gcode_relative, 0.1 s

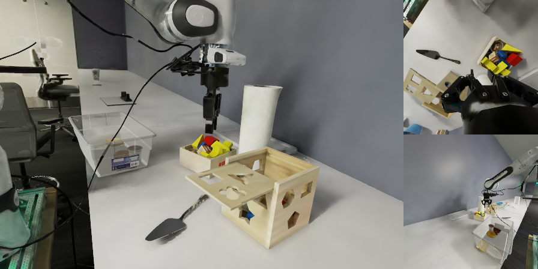R 530 -38 158, -5 -6 -100, 62 78 -8, 46. Camera 209 -628 359, 42 85 -31, 90 -43 5

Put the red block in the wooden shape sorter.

G91 G1 X5.8 Y10.3 Z-2.0 A-0.2 B0.1 C-2.4 S46.4
